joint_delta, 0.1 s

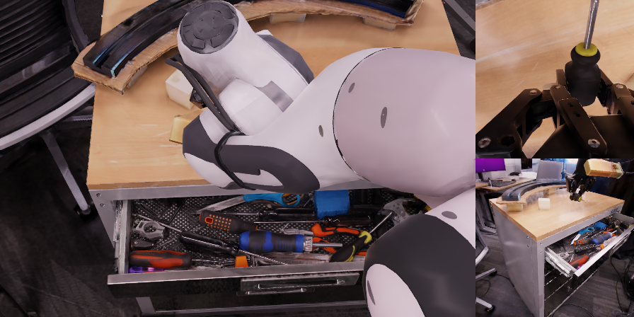R joints 1 16 14 -119 -30 146 63, 630 144 69, 31 -14 -94, 42 91 0, 30. Camera 47 231 871, 53 -8 -84, -15 -99 0

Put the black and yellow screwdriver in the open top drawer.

R501499501497499503501470
